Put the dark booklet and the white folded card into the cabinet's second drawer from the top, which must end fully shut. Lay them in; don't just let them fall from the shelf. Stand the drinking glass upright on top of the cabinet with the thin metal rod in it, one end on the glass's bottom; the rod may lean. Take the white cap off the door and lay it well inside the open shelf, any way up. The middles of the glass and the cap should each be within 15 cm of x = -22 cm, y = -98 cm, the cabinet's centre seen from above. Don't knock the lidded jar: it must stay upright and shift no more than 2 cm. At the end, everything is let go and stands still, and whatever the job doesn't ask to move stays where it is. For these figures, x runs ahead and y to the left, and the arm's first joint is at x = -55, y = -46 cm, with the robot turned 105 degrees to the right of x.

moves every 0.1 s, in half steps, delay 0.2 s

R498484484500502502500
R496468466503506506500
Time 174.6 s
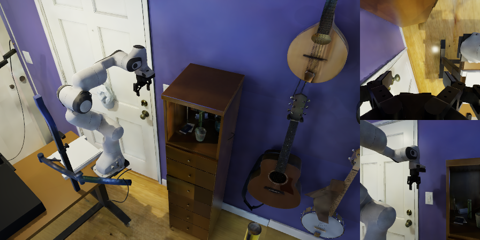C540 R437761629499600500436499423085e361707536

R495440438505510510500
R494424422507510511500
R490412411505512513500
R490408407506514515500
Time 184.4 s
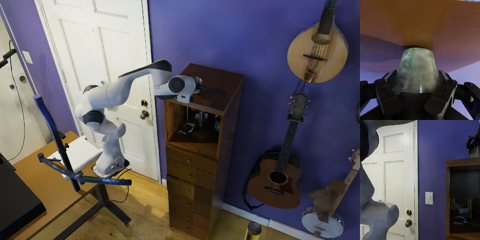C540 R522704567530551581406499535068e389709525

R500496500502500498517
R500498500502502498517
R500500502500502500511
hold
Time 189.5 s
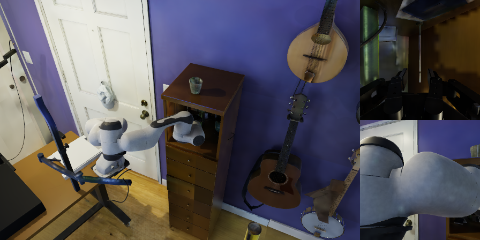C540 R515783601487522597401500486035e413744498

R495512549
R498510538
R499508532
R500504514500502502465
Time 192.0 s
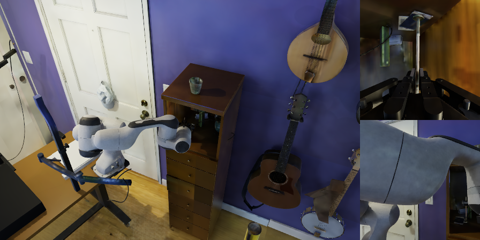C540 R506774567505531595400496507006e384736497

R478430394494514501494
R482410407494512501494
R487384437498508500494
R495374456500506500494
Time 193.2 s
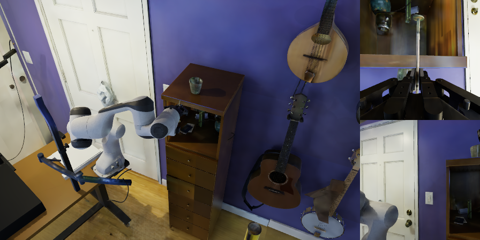C540 R500705529525530592404499526006e378727504

R515372508506502497494
R521384526506500497494
R537408558
R542426576502500500494
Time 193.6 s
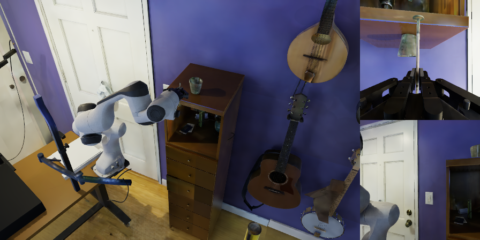C540 R502682529527527592404500528006e388723507

R550454593504498500494
R551472599
R546486588
R539488576
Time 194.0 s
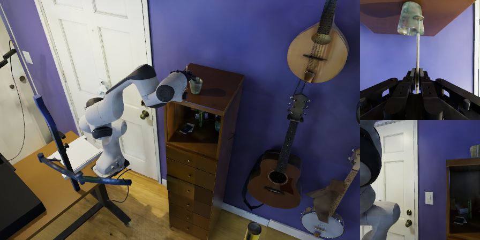C540 R511669545526525593404500527006e398719513

R529488563502500500494
R529492561
R524494550502498500494
R518492540
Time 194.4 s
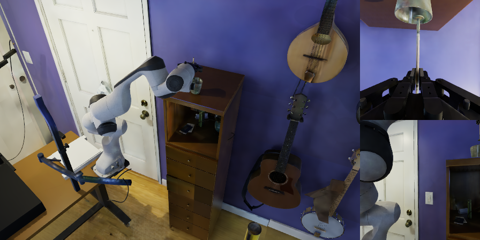C540 R518667560526524594404500527006e403717516

R508492517
R502496504
hold
R498498502
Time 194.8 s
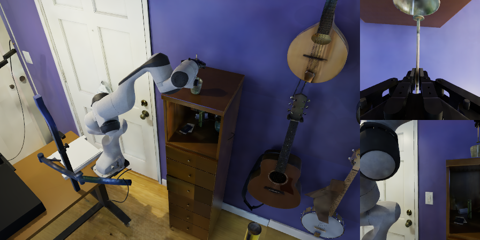C540 R522666566525524594403499526006e406716518

R497498506
R496496504
R498498504
hold
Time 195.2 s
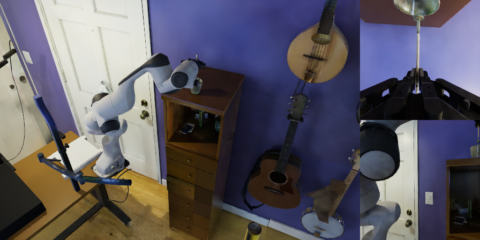C540 R522666566525523594403499526006e406716518

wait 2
R500520500
R502540500
R502558500
R502562500
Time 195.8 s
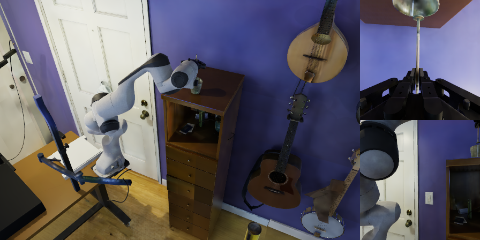C540 R522668566525524594403499526006e404716518

R500556500
R500550502
R498534502
R498526502
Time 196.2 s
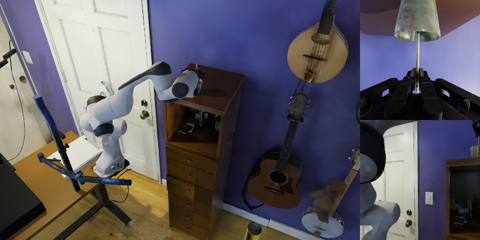C540 R522681566525524594403499526006e399718514

R498518502
R500518502
R500518502
R500518500
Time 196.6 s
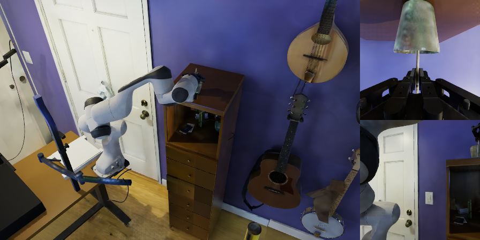C540 R522686566525524594403499526006e396719512

R498510500
hold
R498496502502500498534
R500496502502500498534
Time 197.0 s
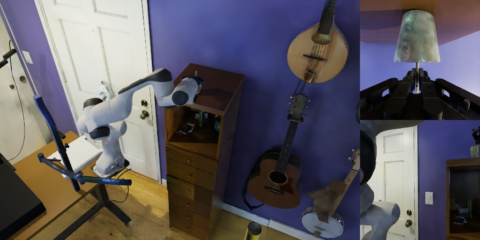C540 R522690566525524594403499526006e395720511

R500498502502500500532
R500500500500500500522
R500500500500500500513
hold
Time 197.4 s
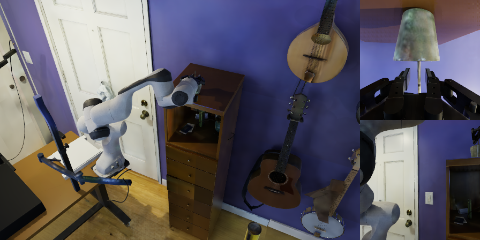C540 R522689566525523594403500526031e395720511

hold
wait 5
R494494479
R489488457
R477484422
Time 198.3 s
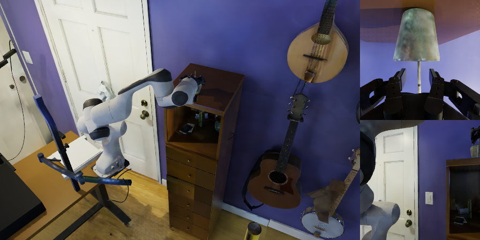C540 R522689566525523594403500526040e394720511

R472488407498500500500
R470514407492504503500
R470538413488508503500
R469568415484512504500
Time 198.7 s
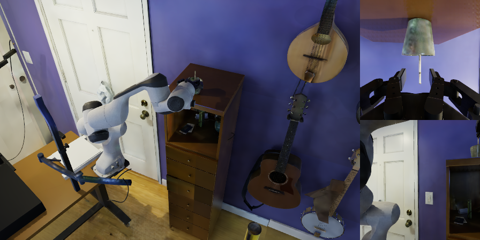C540 R517687547527524593404500528040e392722508

R464580407484514504500
R467600415482512504490
R474610428480512504490
R489624453480512504493
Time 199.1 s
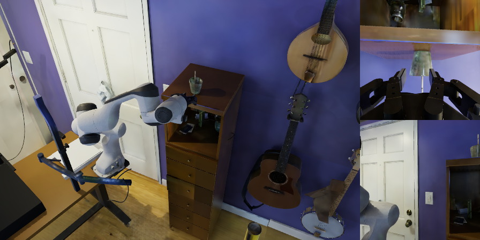C540 R511701531534534587407501536038e383724506

R494628464482512502500
R500632480482510502500
R504634485482508504500
R509634493482508504500
